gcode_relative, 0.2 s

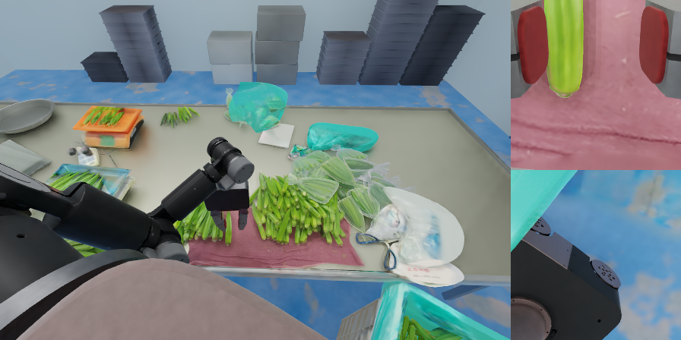R 143 -562 66, 0 0 -100, -79 -61 0, 106. L 380 336 64, 0 0 -100, 53 -85 0, 53. Base. Head 30 48. Camera 67 41 862, 57 34 -74, 50 -86 -1

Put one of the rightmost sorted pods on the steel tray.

T1 G91 G1 X0.0 Y0.0 Z0.0 A0.0 B0.0 C0.0 S105.8
T2 G91 G1 X0.0 Y0.0 Z0.0 A0.0 B0.0 C0.0 S46.9
